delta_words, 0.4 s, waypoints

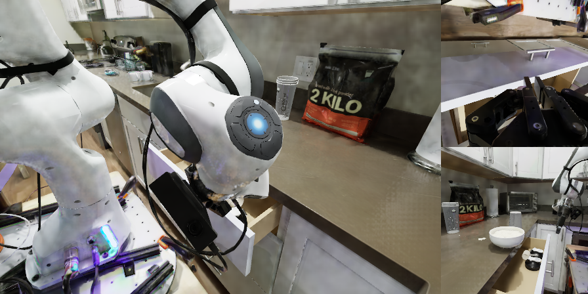R -43 362 393, -24 80 55, -65 -55 52, 12. Camera 380, 0 49 87, 100 -1 0

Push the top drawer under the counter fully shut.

R right 9 down 78 near 9 tipaway 13 ccw 1 close 12
